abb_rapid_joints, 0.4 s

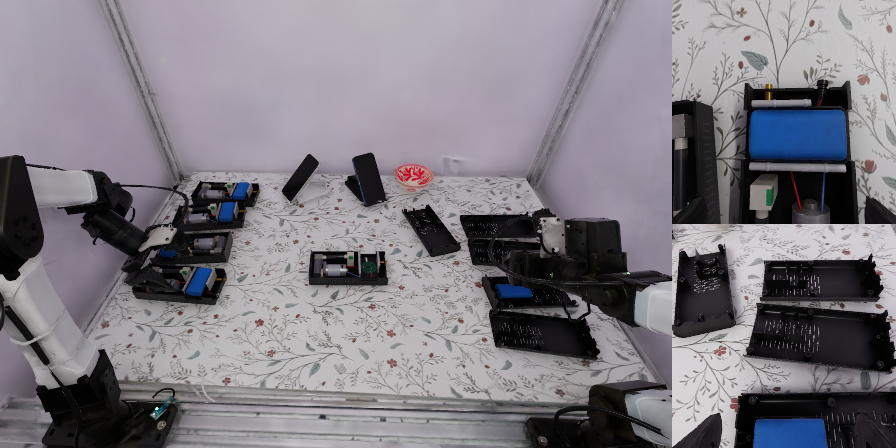R joints 9 58 24 -5 3 3, 302 -362 106, 78 6 -62, 7 -100 -1, 81. L joints 16 104 67 -61 33 113, 297 387 67, 4 -56 -83, -99 5 -9, 93. Camera -186 2 643, 74 4 -67, 4 -100 -1
T_ROB_R: MoveAbsJ [8.6,57.7,24.0,-5.3,2.9,3.5], vmax, fine, tool0;
T_ROB_R: g_MoveTo 80.8;
T_ROB_L: MoveAbsJ [16.1,103.8,66.7,-61.4,33.3,112.6], vmax, fine, tool0;
T_ROB_L: g_MoveTo 93.4;

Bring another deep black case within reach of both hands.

T_ROB_R: MoveAbsJ [8.6,57.7,24.0,-5.2,2.9,3.5], vmax, fine, tool0;
T_ROB_R: g_MoveTo 80.0;
T_ROB_L: MoveAbsJ [16.0,104.0,66.8,-62.0,33.4,112.4], vmax, fine, tool0;
T_ROB_L: g_MoveTo 94.4;
